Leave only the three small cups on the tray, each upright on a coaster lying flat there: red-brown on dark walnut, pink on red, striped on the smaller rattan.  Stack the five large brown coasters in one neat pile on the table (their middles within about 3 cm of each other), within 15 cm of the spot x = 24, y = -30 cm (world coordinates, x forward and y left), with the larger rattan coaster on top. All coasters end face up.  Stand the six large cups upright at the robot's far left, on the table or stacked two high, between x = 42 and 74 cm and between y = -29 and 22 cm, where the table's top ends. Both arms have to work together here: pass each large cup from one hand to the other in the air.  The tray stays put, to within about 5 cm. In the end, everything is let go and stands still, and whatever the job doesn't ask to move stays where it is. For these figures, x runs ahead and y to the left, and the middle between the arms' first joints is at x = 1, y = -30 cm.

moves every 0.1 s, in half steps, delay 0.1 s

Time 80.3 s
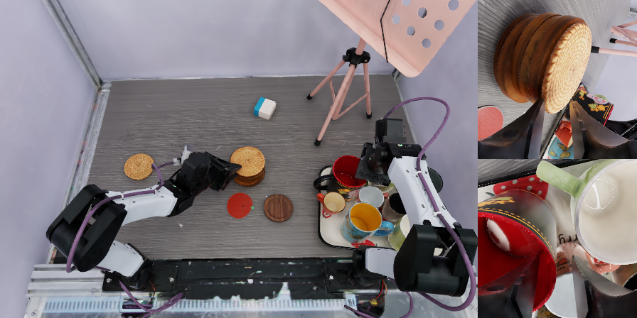C560 R586713359514591539594499467034 L491716370545554571535416542027

R497496510 L484488481498502503500
R497496510 L486474485503502500500
R497496510 L488464489502502501500
R499498509 L490460490499500502500
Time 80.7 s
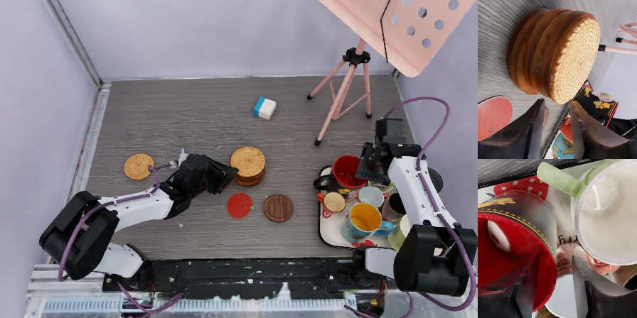C560 R586713359514591540594499467034 L489716367544556570536417543027

R498498506 L491458491495502507500
R498498503 L495448497495502507500
L490452490488506513500
L479464478482510522500
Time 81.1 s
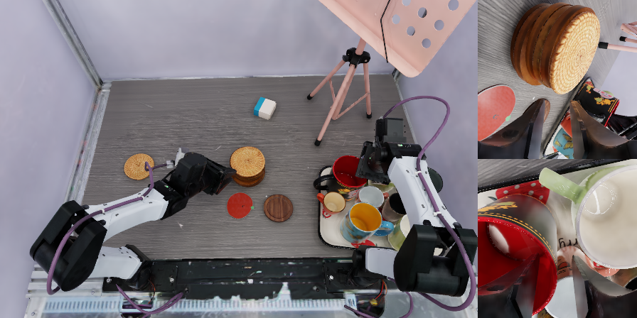C560 R587712360515590541595499468034 L488713365542560568538420546027

L448482473477516533500
L424494473471524541500
L385502496475524546500
L365504514479526547500
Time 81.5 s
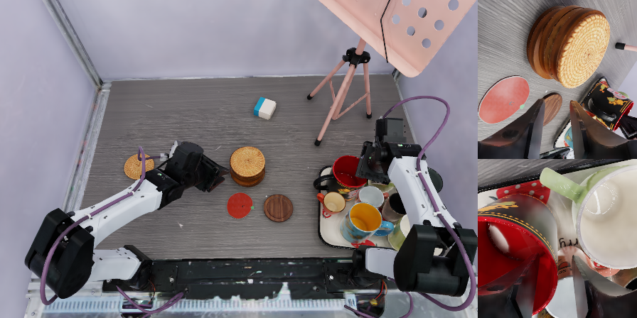C560 R586712360514590541595500468034 L480710364535572560550431552027

L348512527480524549500
L342518532477522550500
L341520537476520551500
L339516540477518550500
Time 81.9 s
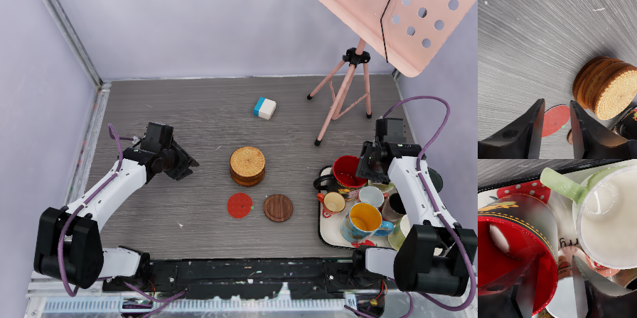C560 R586712360514590541595500468034 L456713371518584552565451558027

L338514544477516550500
L333512548476514551500
L329512550476510551500
L329510550476510551500
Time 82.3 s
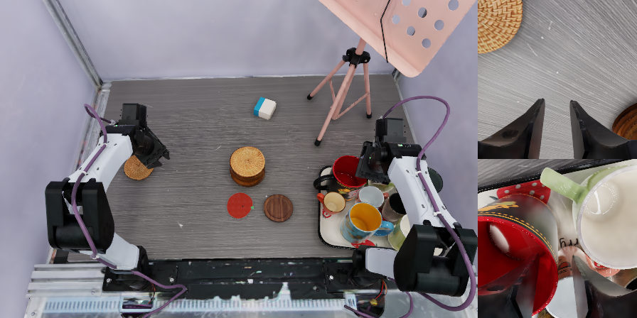C560 R586712360514590541595500468034 L431717380499591541574473561027

L346508547480506545500
L361504546482504539500
L399500541489502526500
L428496539494498515500
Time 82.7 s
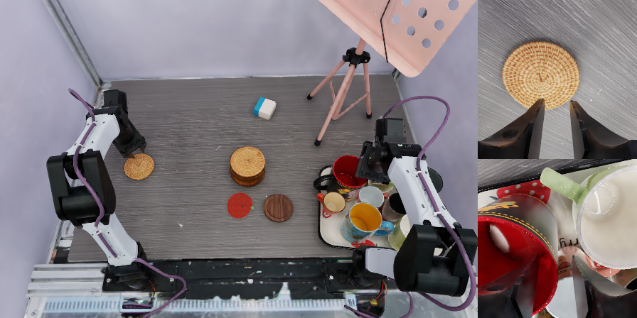C560 R586712360514590541595500468034 L409721388481593532578494563027

L459492523497498508500
L476488513
L485486504
L486486502
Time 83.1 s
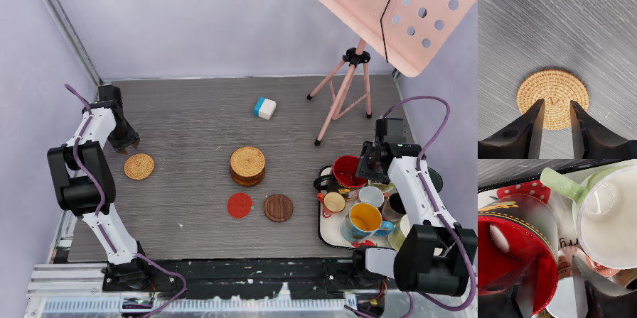C560 R586712360514590541595500468034 L404722392477592531577498564027

L488486503
L488486503
L488488503
L490494500
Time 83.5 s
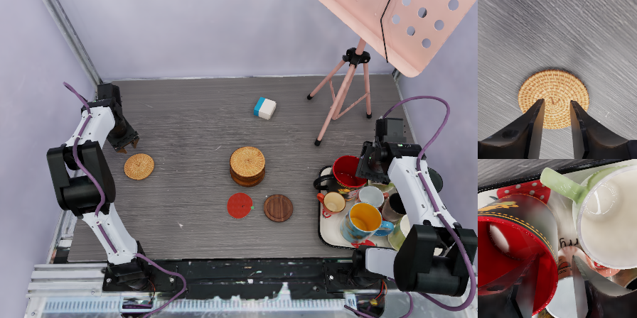C560 R586712360514590541595500468034 L403720392477592531577498563027

L495500497
L501504496
hold
hold
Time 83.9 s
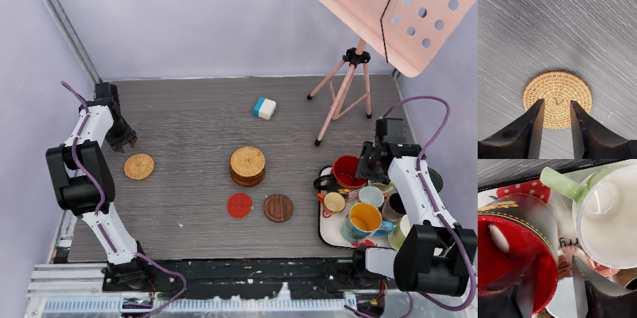C560 R586713360514590541595500468034 L402720392476592530577499564027

hold
R499500502500500500466 L495518521509500501540
R499500502500500500466 L488538541518500503540
R500500500500500500478 L486564537513500502531
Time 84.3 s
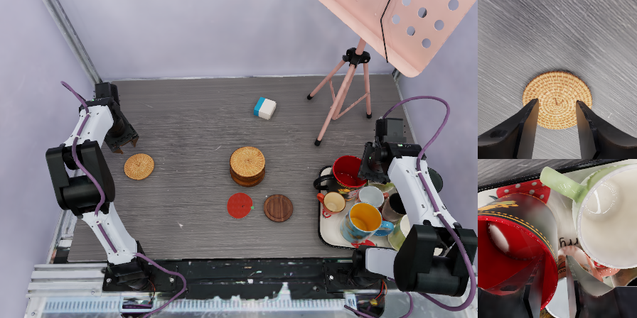C560 R586713360514590541595499468014 L402720393476592531577498564052

R500500503502500501495 L487588518507500500505
R500500503502500501495 L493582500498498499500
R498500503502500501495 L498566489497498498500
R497480505 L509538487
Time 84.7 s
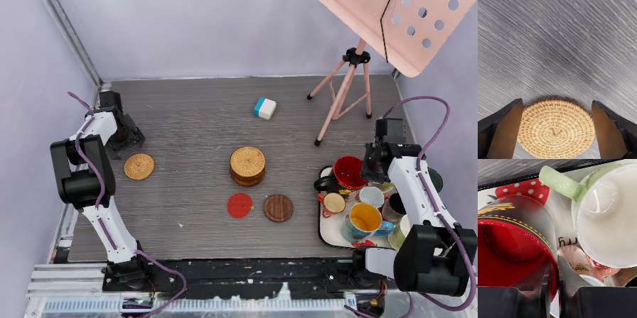C560 R586713360514590541595499468006 L400731395476592532577498564070

R495462507 L520528480501496498500
R495444507 L536522467
R495430511502502501495 L547510458501494498500
R492424511502502501495 L562512444500494497500
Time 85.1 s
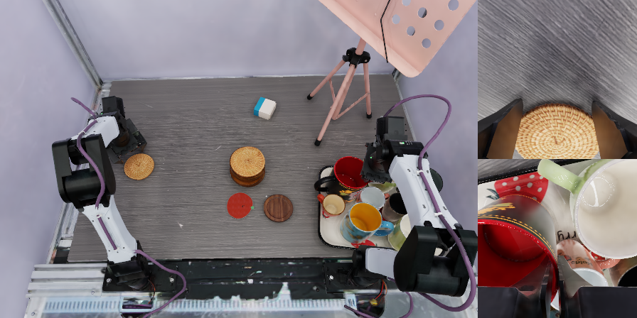C560 R586710358514591538595499468006 L401734393474591532577499564070

R492428504497502500495 L573512432496496495500
R491430491492502501495 L573514429495496494500
R494428481489502502495 L571514428495494494500
R498418486492502501495 L568514428493494493500
